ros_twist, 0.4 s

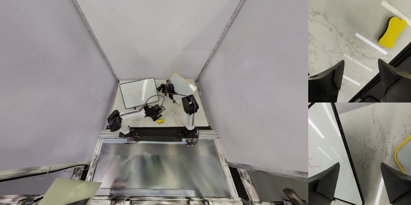R 509 -32 118, 78 54 -30, 30 -76 -57, 82. L 170 39 89, 32 -28 -90, -83 -55 -12, 69. Camera -165 16 949, 50 2 -86, 1 -100 -2

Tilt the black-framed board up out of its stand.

right_twist: {linear: {x: 0.020, y: 0.023, z: 0.004}, angular: {x: 0.11, y: -0.07, z: 0.20}}
right_gripper: {position: 0.083}
left_twist: {linear: {x: -0.024, y: -0.056, z: 0.004}, angular: {x: 0.08, y: 0.12, z: -0.28}}
left_gripper: {position: 0.069}
